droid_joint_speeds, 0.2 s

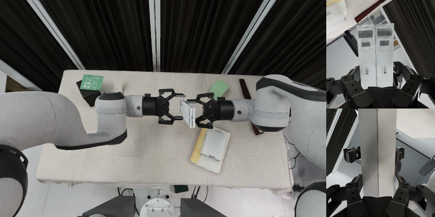R joints -18 18 4 -130 74 82 -43, 464 -103 254, -6 100 0, -87 -6 -49, 56. L joints 26 27 -38 -129 -92 110 -42, 492 -82 223, 3 -100 0, 87 3 50, 78. Camera 234 -2 863, 36 0 -93, 4 -100 2

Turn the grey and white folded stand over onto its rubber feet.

[0.01, -0.01, -0.01, -0.01, 0.01, 0.00, 0.01, 0.81, 0.00, 0.00, 0.00, 0.00, 0.00, 0.00, 0.00, 0.08]
